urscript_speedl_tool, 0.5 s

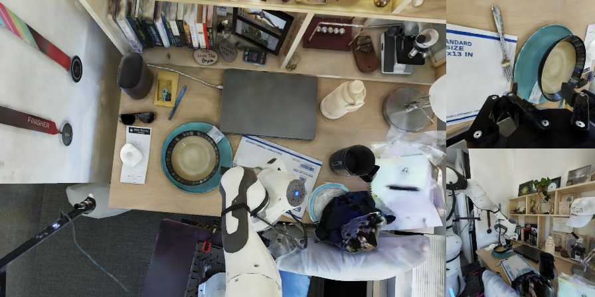R 29 1151 30, -44 88 16, -87 -47 17, 76. Camera 1285, 0 100 9, 100 0 0

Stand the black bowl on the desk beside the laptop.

speedl(in_tool([-0.004, 0.016, 0.055, -0.03, -0.02, 0.02]), a=5)
rq_move(37)
